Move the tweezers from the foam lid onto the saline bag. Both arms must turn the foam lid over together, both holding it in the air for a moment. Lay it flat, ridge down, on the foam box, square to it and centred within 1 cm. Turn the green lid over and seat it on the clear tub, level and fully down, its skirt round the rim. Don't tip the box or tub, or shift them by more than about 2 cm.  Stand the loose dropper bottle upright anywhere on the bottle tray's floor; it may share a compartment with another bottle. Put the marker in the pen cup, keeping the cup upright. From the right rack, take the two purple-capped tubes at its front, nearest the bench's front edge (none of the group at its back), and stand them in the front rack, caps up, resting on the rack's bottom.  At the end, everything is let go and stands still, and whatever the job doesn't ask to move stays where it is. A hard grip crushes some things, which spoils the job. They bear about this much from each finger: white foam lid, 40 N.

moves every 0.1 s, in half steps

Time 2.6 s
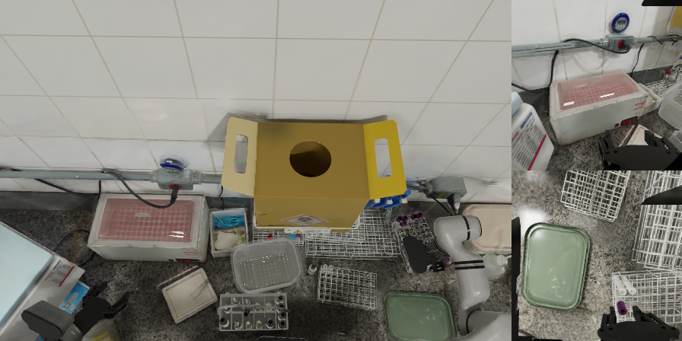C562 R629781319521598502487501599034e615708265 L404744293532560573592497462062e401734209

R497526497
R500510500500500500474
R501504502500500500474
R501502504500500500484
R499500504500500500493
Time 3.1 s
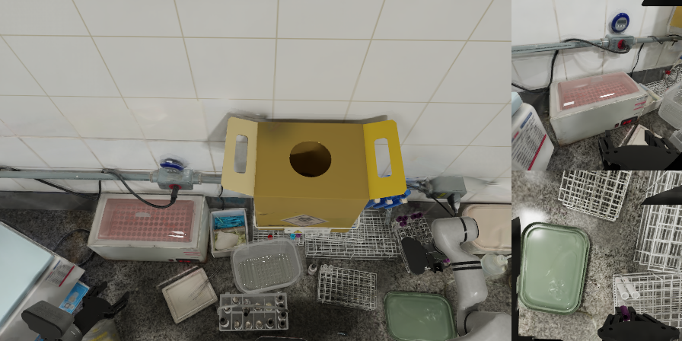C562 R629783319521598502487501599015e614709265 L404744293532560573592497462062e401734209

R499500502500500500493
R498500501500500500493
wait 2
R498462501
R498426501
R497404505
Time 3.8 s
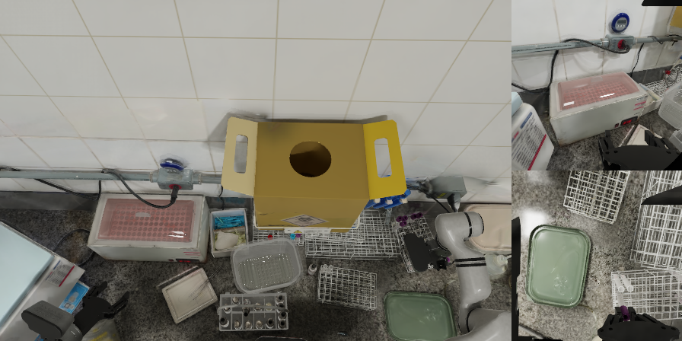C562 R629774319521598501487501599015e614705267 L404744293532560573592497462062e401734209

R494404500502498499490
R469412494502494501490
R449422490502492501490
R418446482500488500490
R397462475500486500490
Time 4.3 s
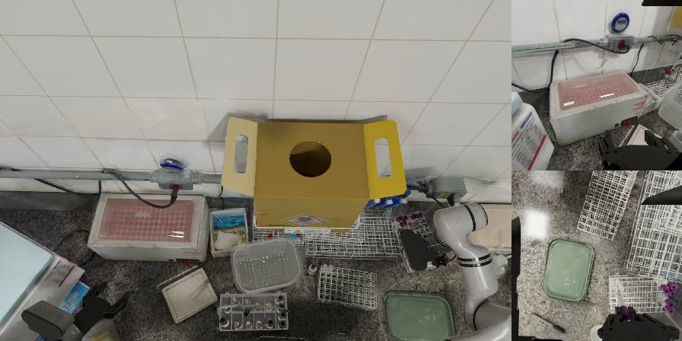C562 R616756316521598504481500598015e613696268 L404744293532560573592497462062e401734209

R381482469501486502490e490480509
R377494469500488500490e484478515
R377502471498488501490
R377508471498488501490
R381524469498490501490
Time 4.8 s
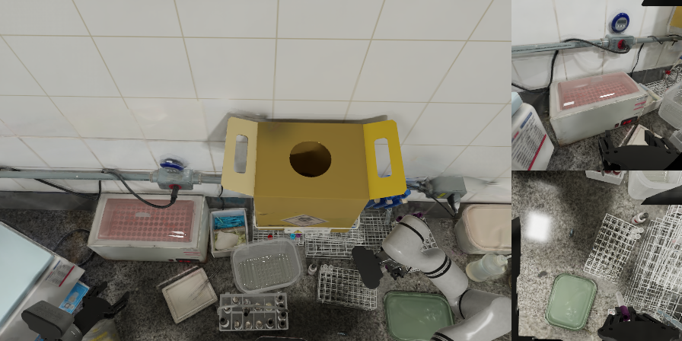C562 R585756309520598506474500597015e606695275 L404744293532560573592497462062e401734209

R386536472498490501490e453498538
R412544477498492501490e464494527
R434544486501494502490
R464536490
R482526495
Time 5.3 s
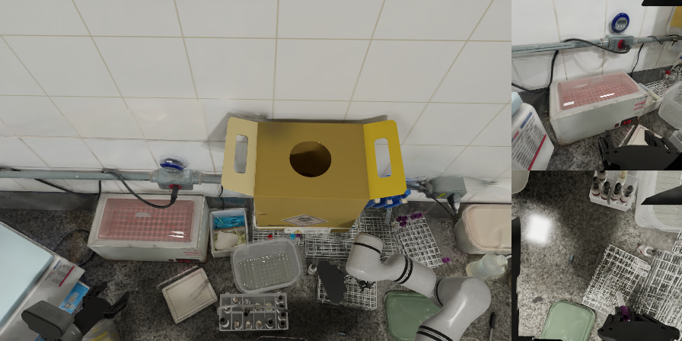C562 R568766304520598506470500595015e598697281 L404744293532560573592497462062e401734209

R496514499e503484497
R500506500e505480496
R501496502
hold
hold
R501502498
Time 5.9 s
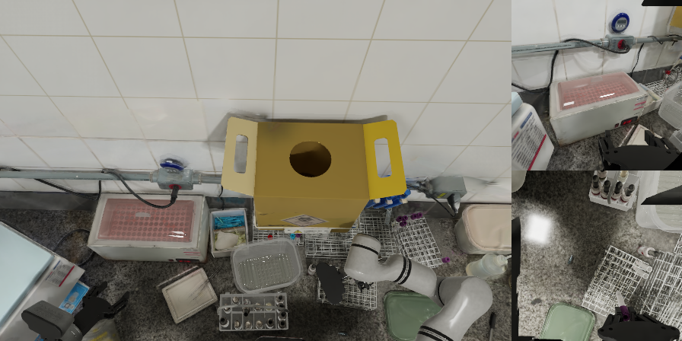C562 R568767304520598506470500595015e599696281 L404744293532560573592497462062e401734209

R503506497
R503510497
R506512498e507488494
R504514499e507486494
R502514501
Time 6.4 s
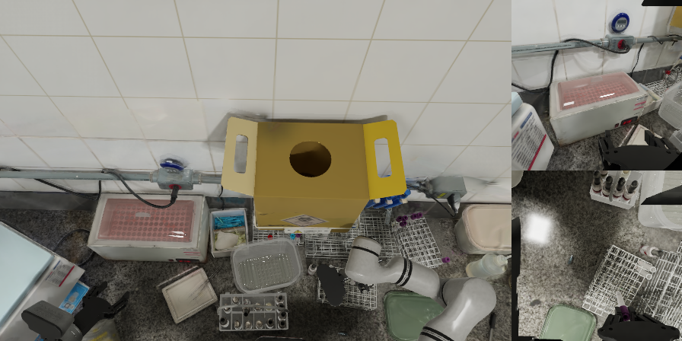C562 R568770304519598506470500595015e600695280 L404744293532560573592497462062e401734209

R500518500
R502520499
R500520500
R500520500
R499520498
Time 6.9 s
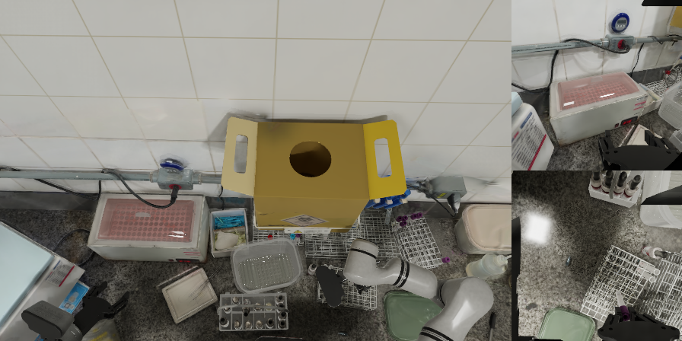C562 R568774304520598506470500595015e600697280 L404744293532560573592497462062e401734209

R499520498
R500520500
R500520500
R500520500
R500520500
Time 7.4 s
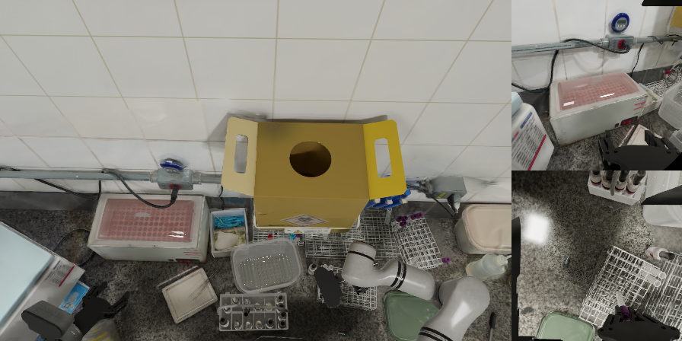C562 R568779304520598506470500595015e600700280 L404744293532560573592497462062e401734209

R502520499
R502522499
R499516498
R499512498
R500506500
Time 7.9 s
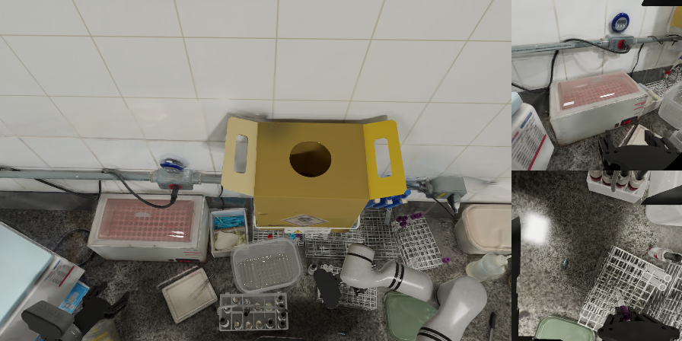C562 R568782304519598506470500595015e601702280 L404744293532560573592497462062e401734209

hold
hold
hold
R500502500500500500514
R500500500500500500512
R500500500500500500509
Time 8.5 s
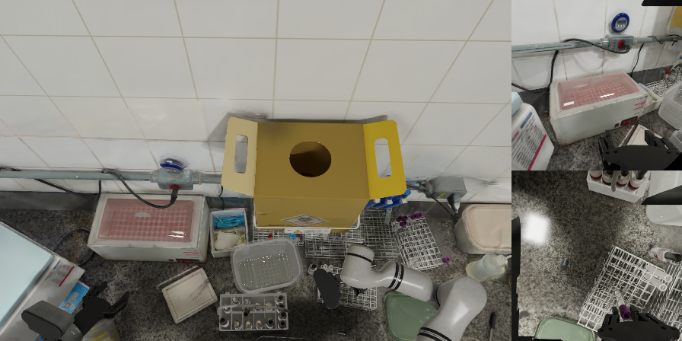C562 R568782304520598506470500595025e601702280 L404744293532560573592497462062e401734209

hold
hold
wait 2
R511464503500498500500
R524430506500496500500
R556426515502494499500
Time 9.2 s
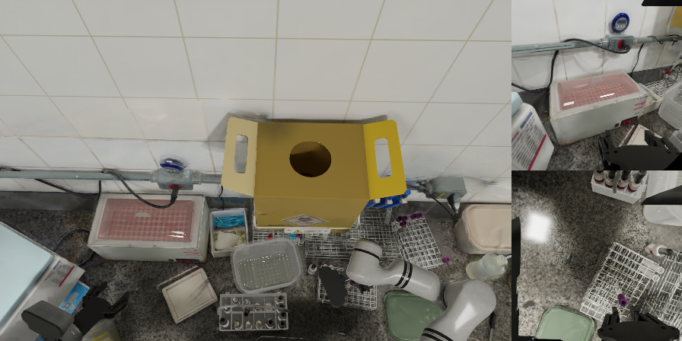C562 R571774305519598506466500594025e603697277 L404744293532560573592497462062e401734209

R581440521502490499500
R611462525499492498500
R624478527500490500500
R630492527502490499508
R633496529502492499508e540504445
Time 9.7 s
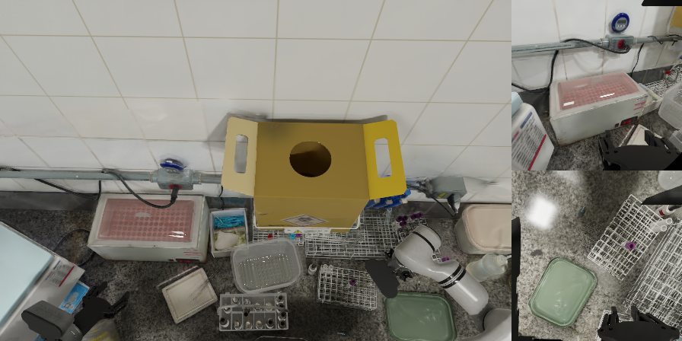C562 R599767312518598509453500588030e616692264 L404744293532560573592497462062e401734209

R633500529500492500505e529510456
R630504527499490498500
R629504528501488498500
R627502528502488499500
R615502525502492499500
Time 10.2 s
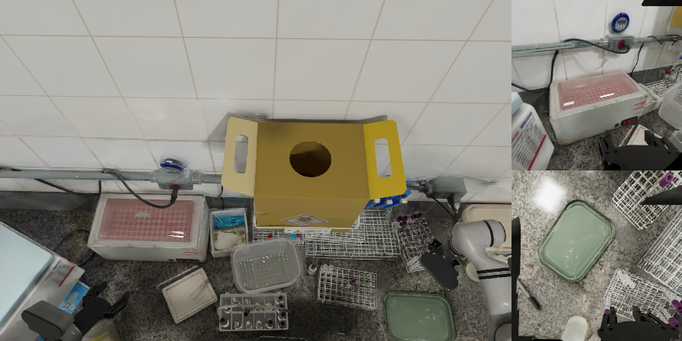C562 R633768319517598511443501582032e619693258 L404744293532560573592497462062e401734209

R598504524502492499500
R562502522501492502500
R540500516
R514498513
R504498505
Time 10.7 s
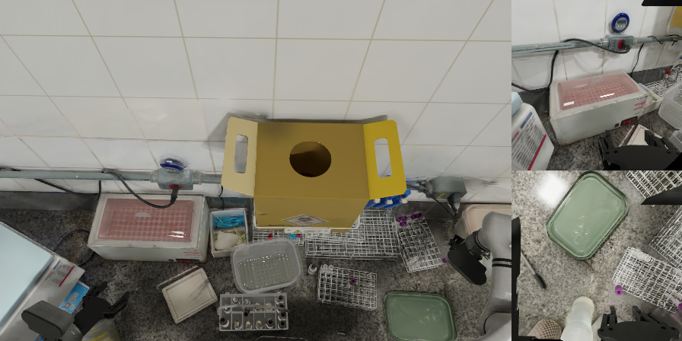C562 R646769323516598512440501580032e617695262 L404744293532560573592497462062e401734209

R497498503
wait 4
R491534496
R483566490
R488574487
R495560491
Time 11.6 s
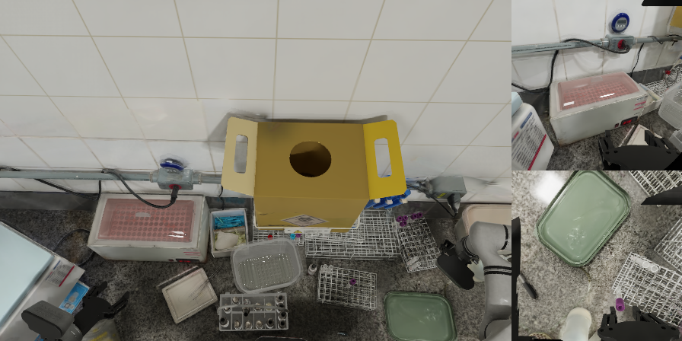C562 R643779322516598512439500580032e619699260 L404744293532560573592497462062e401734209

R499540496
R499526496
R500512500499498498475
R499506502499498498475
R499502502500500500484
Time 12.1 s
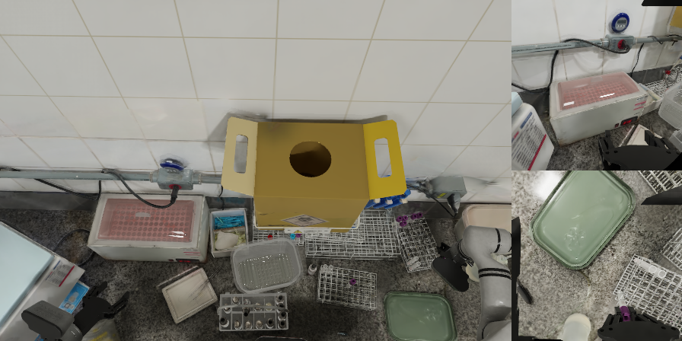C562 R643784322517598512439501579016e619702260 L404744293532560573592497462062e401734209

R497500503500500500492
R499500502500500500493
R499502502500500500493
hold
hold
R500464500
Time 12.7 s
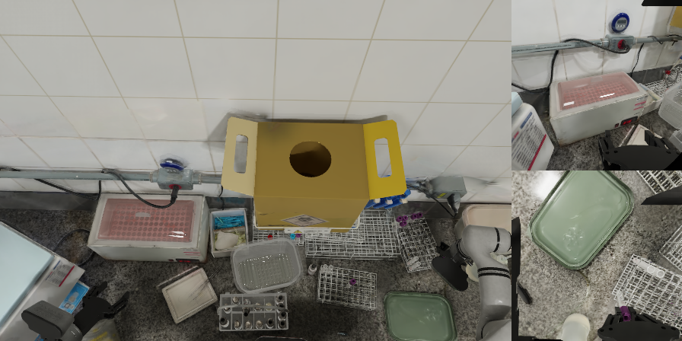C562 R642783322516598512439501579016e619701260 L404744293532560573592497462062e401734209

R500426500
R497400503
R494402500
R471412492
R450422485
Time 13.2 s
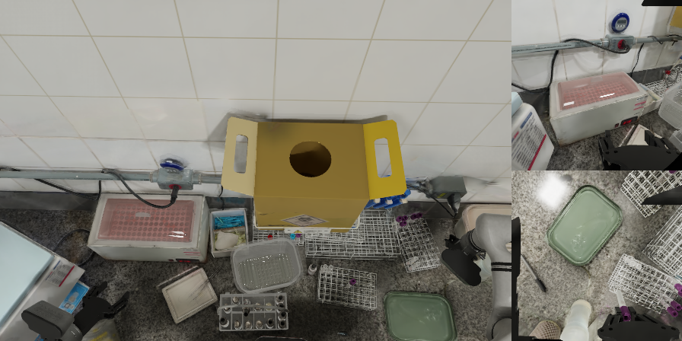C562 R638762321516598512439501579016e618691259 L404744293532560573592497462062e401734209

R418444476
R399460468
R387482460
R388492459
R384504458e496512514
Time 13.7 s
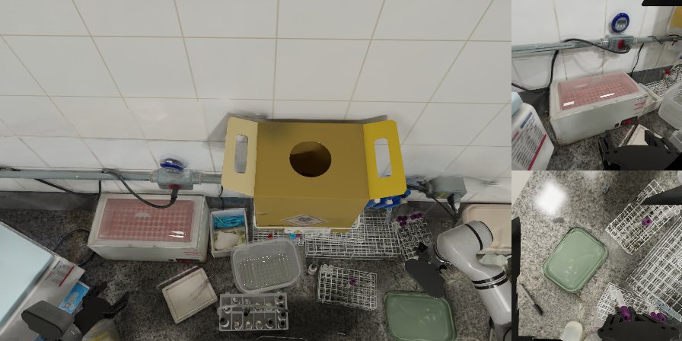C562 R610755312517598512440500580016e619686257 L404744293532560573592497462062e401734209

R381508463e488518530
R386526464
R391534467
R413542473
R432546482
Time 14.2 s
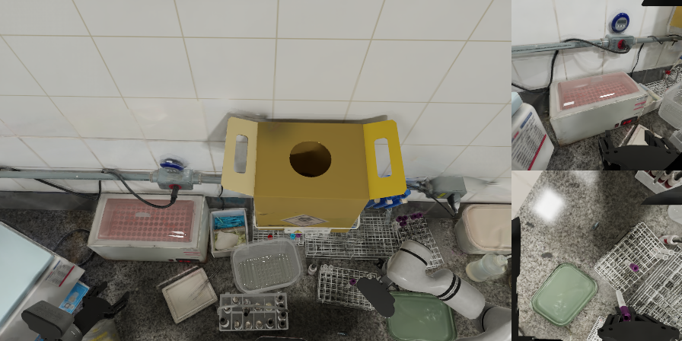C562 R585763304517598512440501580016e614691265 L404744293532560573592497462062e401734209

R464538491
R482528497
R496514499
R499504498
hold
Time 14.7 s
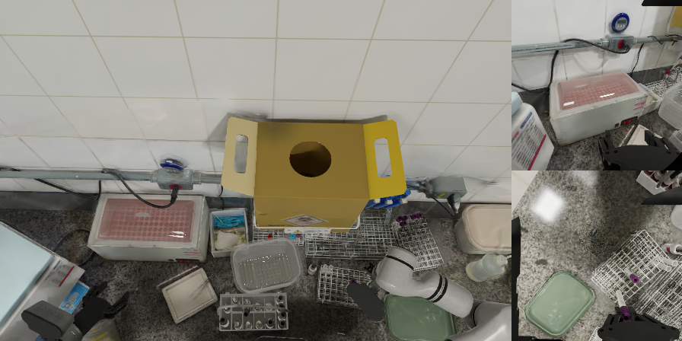C562 R581767303516598512439501579015e613695268 L404744293532560573592497462062e401734209

hold
R502504499
R504508499
R503510497
R503512497
R501514498
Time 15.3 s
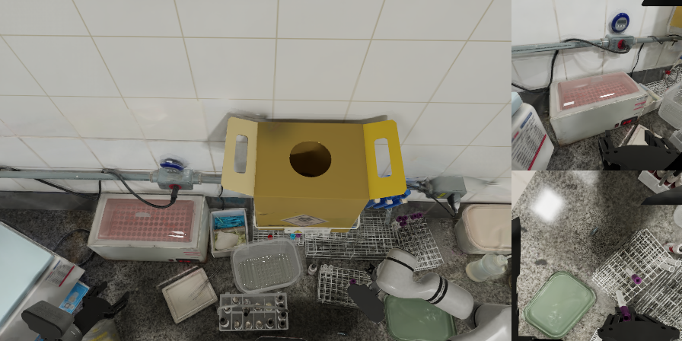C562 R582769303516598512439500579015e613696267 L404744293532560573592497462062e401734209

R502518499
R500520500
R500520500
R498520499
R499520498
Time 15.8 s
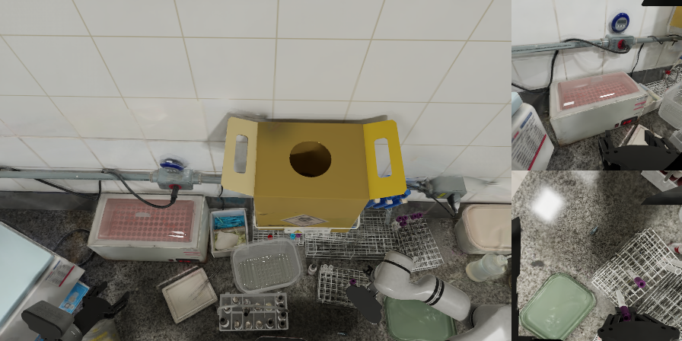C562 R582774303517598512439500579015e614698267 L404744293532560573592497462062e401734209

R500518500
R500518500
R500520500
R500520500
R500520500
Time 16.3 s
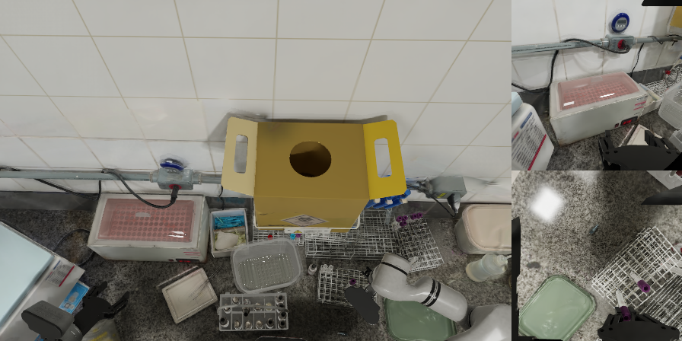C562 R582779303517598512439500579015e614701267 L404744293532560573592497462062e401734209

R498518501
R498518499
R499520498
R499516498
R500510500
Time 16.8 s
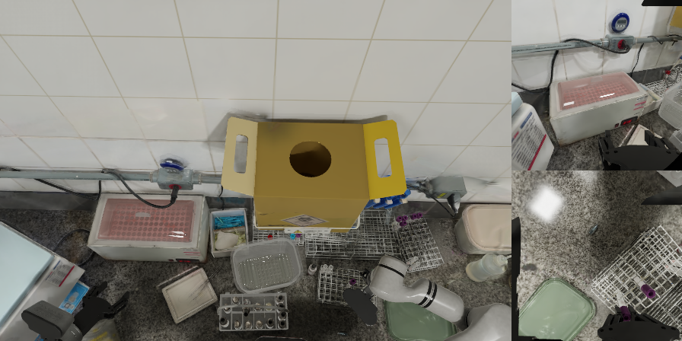C562 R582783303517598512439500579015e614704267 L404744293532560573592497462062e401734209

R500504500
hold
hold
hold
R500500500500500500514
R500500500500500500512
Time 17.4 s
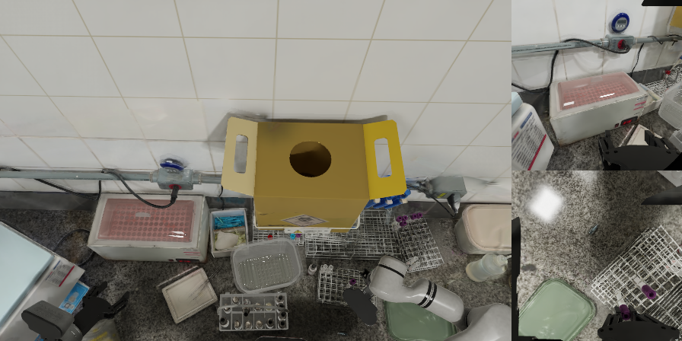C562 R582783303516598512439500579021e614704267 L404744293532560573592497462062e401734209

R500500500500500500508
hold
hold
hold
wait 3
R514466498500498500500
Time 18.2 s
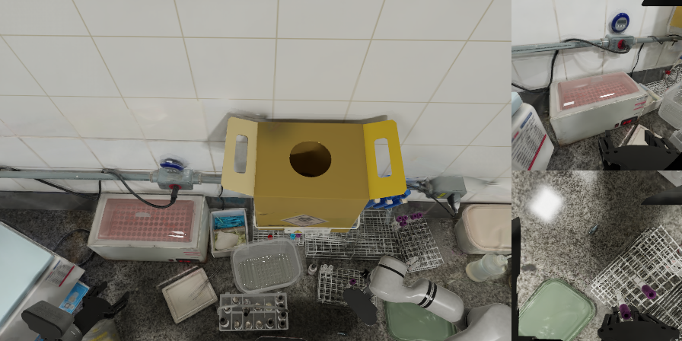C562 R582782303516598512438500579026e615703266 L404744293532560573592497462062e401734209

R529434494498496499500
R567442487495492495500
R593464482493490496500
R619496472488490495500
R631514469488488495500
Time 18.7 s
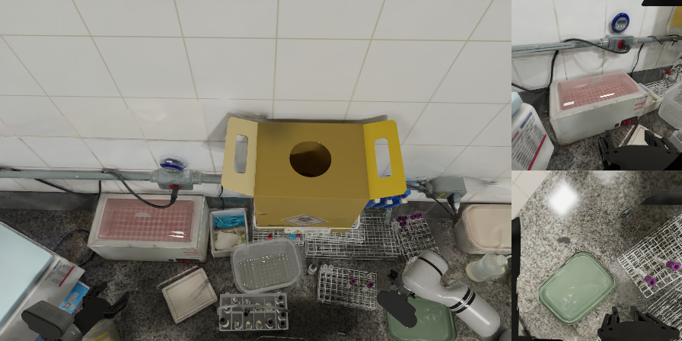C562 R602774299518598508429507570026e622695253 L404744293532560573592497462062e401734209

R636526465486490496500
R636528467488490495500e520512438
R632532468488488495500e515518450
R629538465487488498500
R626538468487488498500
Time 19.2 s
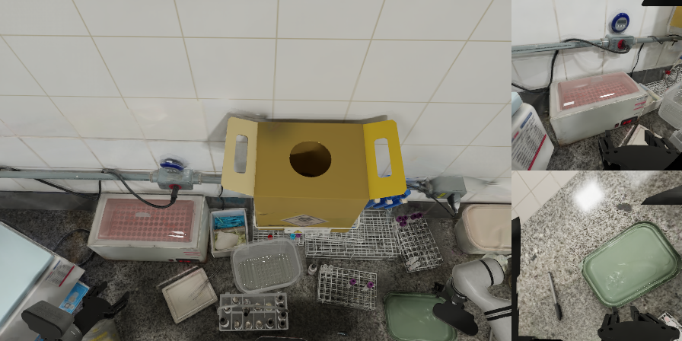C562 R636781291521598499420518557026e626697240 L404744293532560573592497462062e401734209

R626538468487488498500
R623538471487486498500
R623538473489486499500
R609534479489488499500
R598532480489490499500
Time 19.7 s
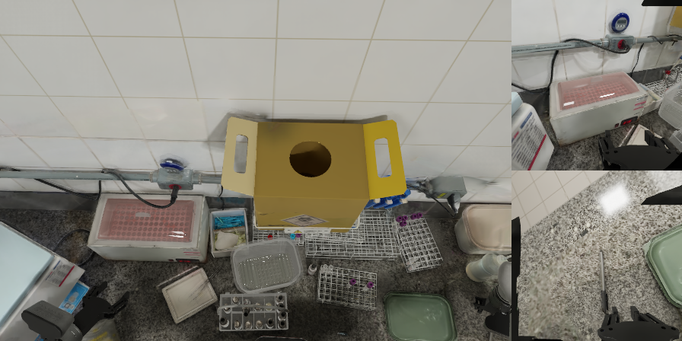C562 R669791283524597490414526544026e625703244 L404744293532560573592497462062e401734209

R565524494494492502500
R539516499498496501500
R515508508
R504502505
R497500505
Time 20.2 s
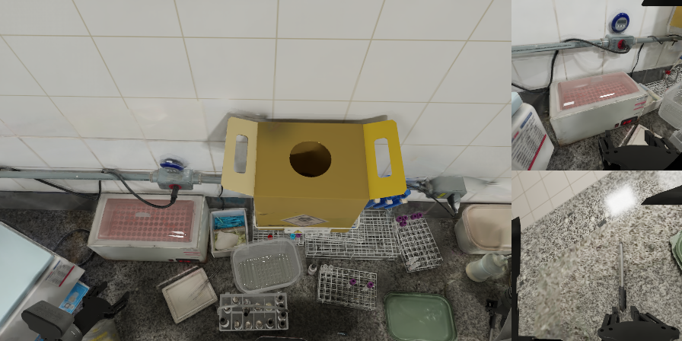C562 R676793282524597489412526540026e623706251 L404744293532560573592497462062e401734209

hold
hold
hold
hold
R497502497
R496506495
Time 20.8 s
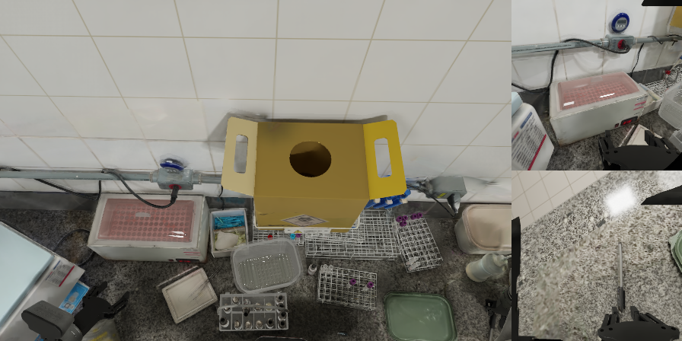C562 R676794282524596489412526540026e623706250 L404744293532560573592497462062e401734209

R496506495
R497506497
R495506497500502500500
R497504497
R498508499
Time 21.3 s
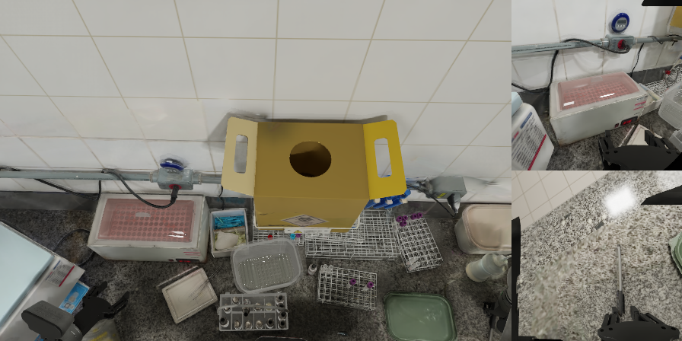C562 R675795281524596489413526541026e623707249 L404744293532560573592497462062e401734209

R501512498
R499510498
R502508499
R502510499
R500508500
